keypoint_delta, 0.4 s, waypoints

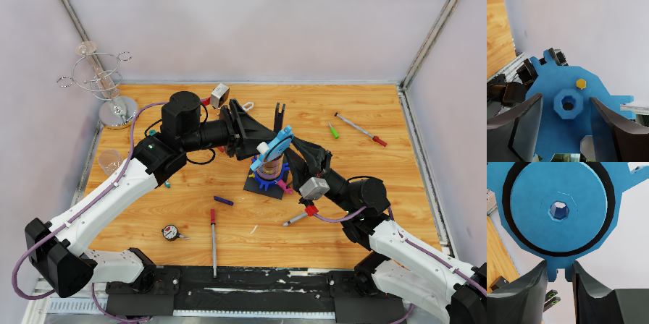R 92 622 406, -79 -37 48, 55 -78 30, 24. L 41 584 395, 94 18 31, 19 -98 -3, 43. Camera 962, -2 86 50, 100 2 0

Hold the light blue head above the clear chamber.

R500500500514481508487519493 L500499500499504500501496500
